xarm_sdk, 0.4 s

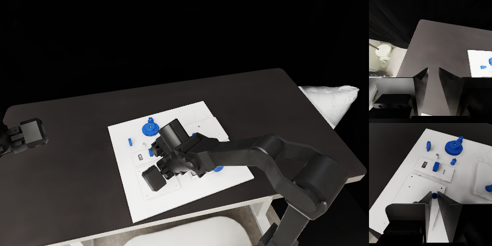R 334 -53 47, 53 30 -79, 50 -87 0, 9. L 370 318 201, 58 12 -81, 21 -98 1, 22. Camera -122 -4 708, 67 -16 -72, -23 -97 0
right.set_servo_cartesian([334.0, -52.9, 47.4, 179.8, -37.4, 30.1])
right.set_gripper_position(88)
left.set_servo_cartesian([370.4, 318.4, 201.0, 179.5, -36.1, 12.7])
left.set_gripper_position(215)

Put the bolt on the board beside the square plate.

right.set_servo_cartesian([334.8, -52.2, 42.3, 179.8, -36.9, 30.6])
right.set_gripper_position(16)
left.set_servo_cartesian([370.4, 318.5, 200.9, 179.6, -36.1, 12.7])
left.set_gripper_position(217)
